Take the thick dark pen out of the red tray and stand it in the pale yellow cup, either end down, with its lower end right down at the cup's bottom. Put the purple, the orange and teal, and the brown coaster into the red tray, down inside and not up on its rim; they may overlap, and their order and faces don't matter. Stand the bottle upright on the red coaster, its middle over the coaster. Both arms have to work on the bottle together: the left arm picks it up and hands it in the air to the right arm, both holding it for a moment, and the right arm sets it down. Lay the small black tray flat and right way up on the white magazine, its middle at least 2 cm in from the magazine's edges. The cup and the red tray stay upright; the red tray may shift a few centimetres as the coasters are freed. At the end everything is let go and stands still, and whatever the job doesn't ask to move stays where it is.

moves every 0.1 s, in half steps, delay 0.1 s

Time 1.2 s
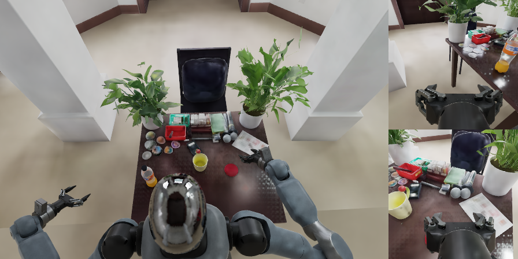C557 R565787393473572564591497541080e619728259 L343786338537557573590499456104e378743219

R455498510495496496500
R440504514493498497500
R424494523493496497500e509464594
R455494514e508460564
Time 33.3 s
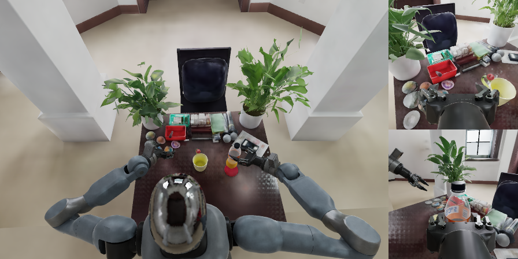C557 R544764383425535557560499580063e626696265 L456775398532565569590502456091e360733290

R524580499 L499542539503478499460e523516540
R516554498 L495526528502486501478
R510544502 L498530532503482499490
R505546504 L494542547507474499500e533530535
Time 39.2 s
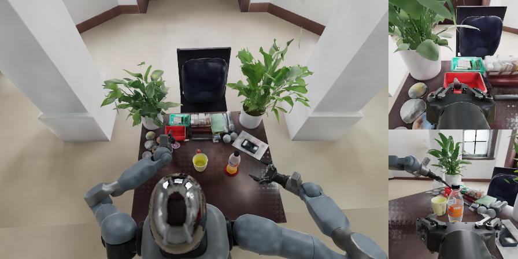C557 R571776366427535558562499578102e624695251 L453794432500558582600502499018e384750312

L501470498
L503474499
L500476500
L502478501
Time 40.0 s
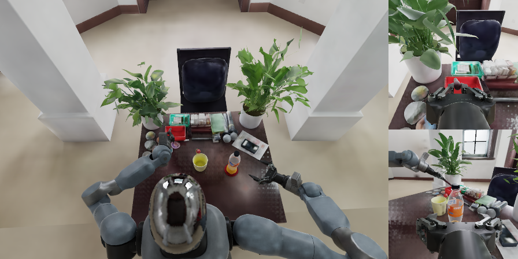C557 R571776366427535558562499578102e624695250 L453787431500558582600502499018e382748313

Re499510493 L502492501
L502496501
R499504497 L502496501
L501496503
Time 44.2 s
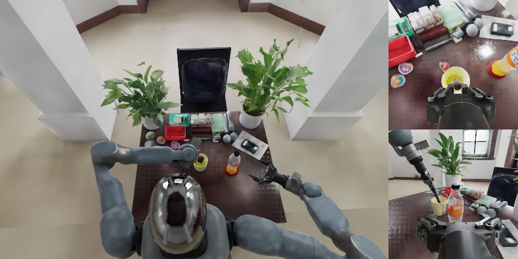C557 R571776366427535558562499578102e624696250 L501789383519592535589500454018e398704345

L499524502
L501520498
L502516501
L502516501e510490506
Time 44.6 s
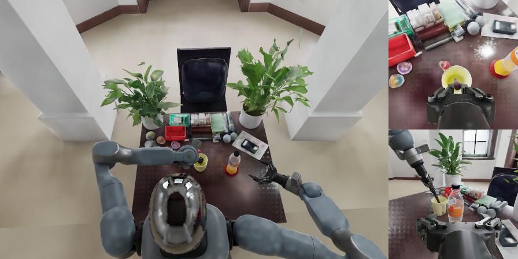C557 R571776366427535558562499578102e624696250 L501793384518592536589501454018e399704346

L500518500e510488506
L499514502
L501514503
L502510501499500502520
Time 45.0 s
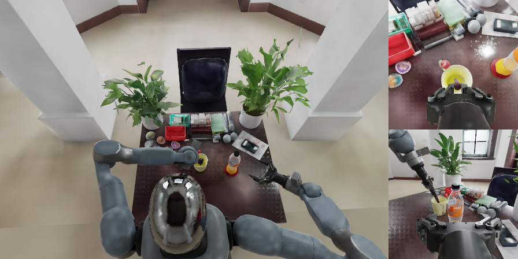C557 R571776366427535558562499578102e624696250 L501795384518592536589501454018e400703346

L500506500499500502520
L500504500500500500518
L498502499500500500506
hold
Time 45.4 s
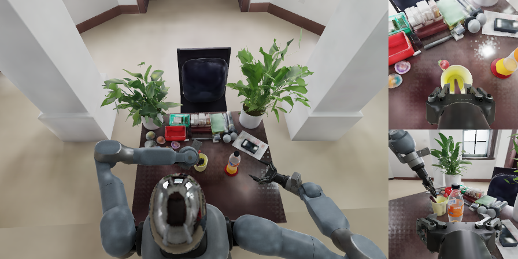C557 R571776366427535558562499578102e624696250 L502796384518592536589501454036e401703346

hold
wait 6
L494484498
L486468497
L467458512505500498500
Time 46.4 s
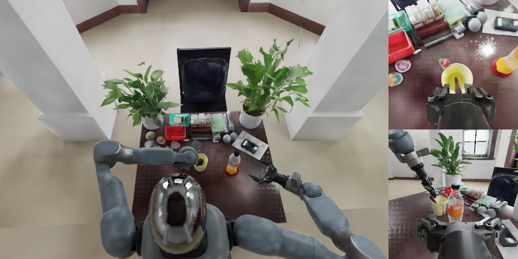C557 R571776366427535558562499578102e624696250 L500795383517592535589501454037e399702346

L450460523505498498500
L450470521505498498500
L453480526505500498538
L444490531503500499538
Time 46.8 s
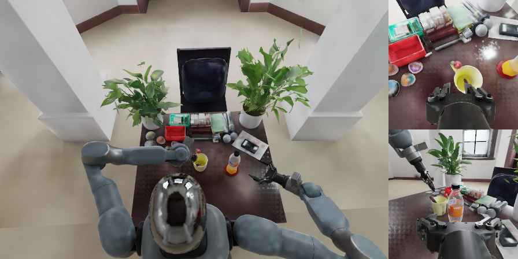C557 R571776366427535558562499578102e624696250 L491789387518591538589501455041e390698341

L437494537503498499528e457474472
L438502540505498498510e461476473
L436508541
L435514536502498501500
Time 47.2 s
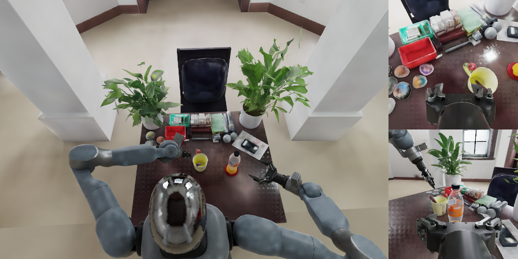C557 R571776366427535558562499578102e624696250 L479789393520590540589501455074e381695335

L439518538504496500500
L440528536
L440534530503498499500e480492481
L442536530e485490485
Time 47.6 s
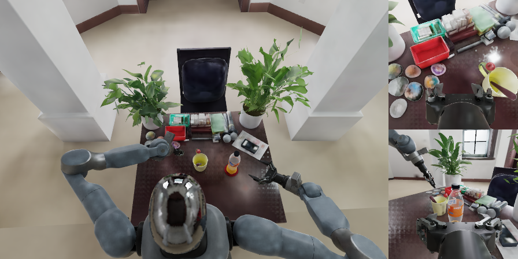C557 R571776366427535558562499578102e624696250 L467793400520589542590501456074e375696330

L441538532504496500500
L446542532504496500500
L452546523
L460536523503498499500
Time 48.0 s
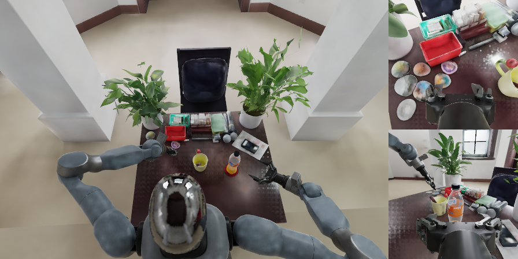C557 R571776366427535558562499578102e624696250 L457802405520588544590501457074e372697327

L466530519e498496499
L473526513e503490503
L481516514
L490506513
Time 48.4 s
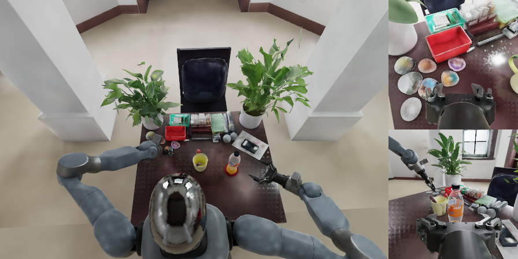C557 R571776366427535558562499578102e624696250 L450808408520587545591501457074e372697327

L494506510503498499500
L493508508
L491510505
L488510508e505490504
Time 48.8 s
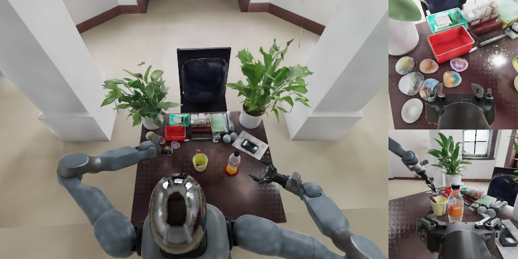C557 R571776366427535558562499578102e624696250 L449810409520587546591501458074e372698327

L490510509e506490507
L492506510
L496502509
L498500506
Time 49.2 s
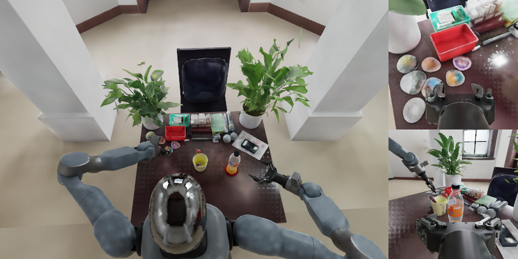C557 R571776366427535558562499578102e624696250 L447812410520587546591501458074e372697327

L500500504
L501498503
L500498504
L501498503
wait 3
L505518513
L510538523
L508554527
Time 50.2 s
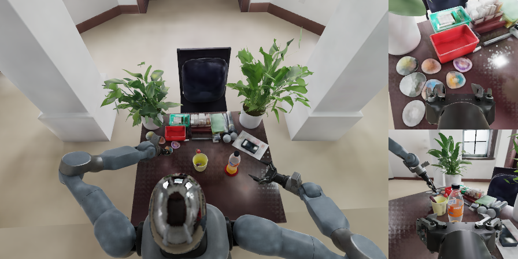C557 R571776366427535558562499578102e624696250 L448814412520586546591501458074e374698329

L508558529
L504546523
L500532515
L496514509
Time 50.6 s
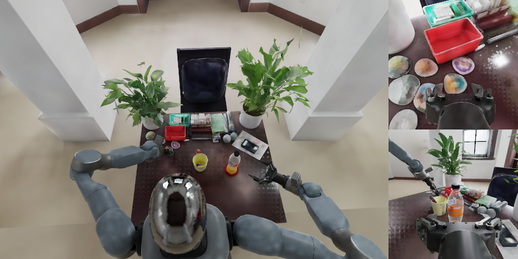C557 R571776366427535558562499578102e624696250 L450823416520586546591501458074e379704334

L498508504
L499504502500500500472
L501502498500500500472
L500504496500500500479
